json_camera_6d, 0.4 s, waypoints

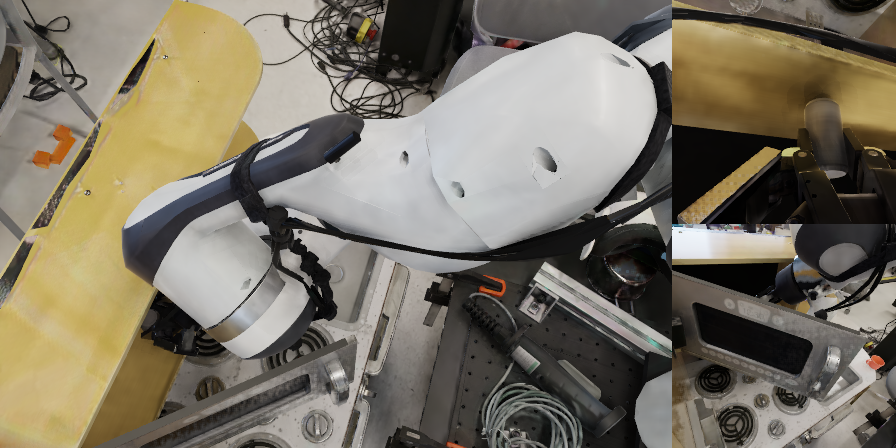R -236 129 772, -67 44 60, 11 86 -50, 27. Camera 1090, 0 -48 -88
{"arm": {"position": [-0.236, 0.129, 0.772], "rotation": [0.737, 0.271, 0.619, 0.106, 0.858, -0.502], "gripper": 0.027}}

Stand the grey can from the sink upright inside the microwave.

{"arm": {"position": [-0.236, 0.129, 0.782], "rotation": [0.754, 0.261, 0.603, 0.080, 0.875, -0.478], "gripper": 0.000}}
